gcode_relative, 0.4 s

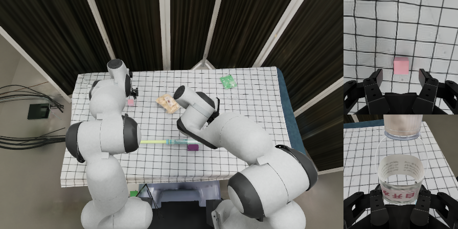R 445 -181 186, -8 -66 -75, -99 12 0, 49. L 623 330 81, 0 0 -100, 9 -100 0, 62. Camera 52 54 1166, 40 1 -92, 3 -100 0

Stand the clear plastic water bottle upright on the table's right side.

T1 G91 G1 X-25.1 Y-52.6 Z0.3 A-8.4 B0.6 C4.5 S9.4
T2 G91 G1 X0.6 Y0.1 Z0.3 A0.0 B0.0 C0.0 S62.0
